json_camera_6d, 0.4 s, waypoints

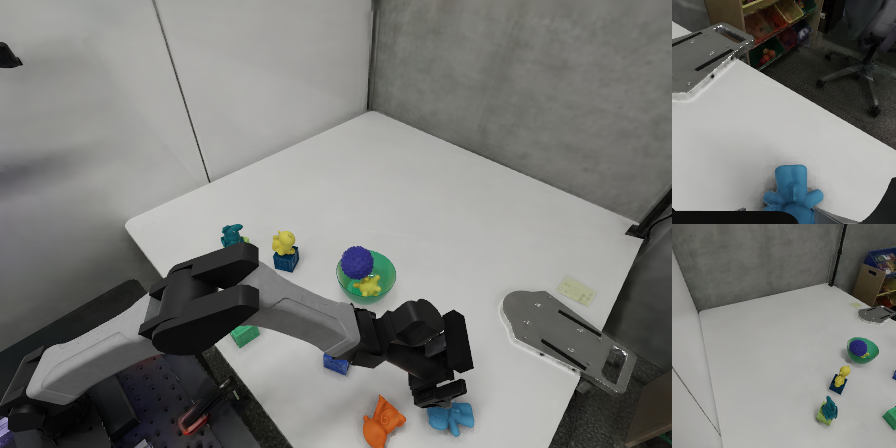R 204 312 630, 81 51 29, -13 64 -76, 58. Camera 741, 1 -73 -69
{"arm": {"position": [0.204, 0.312, 0.630], "rotation": [0.574, -0.571, -0.587, -0.134, 0.642, -0.755], "gripper": 0.058}}

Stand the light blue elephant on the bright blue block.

{"arm": {"position": [0.201, 0.335, 0.642], "rotation": [0.605, -0.560, -0.566, -0.137, 0.626, -0.767], "gripper": 0.058}}
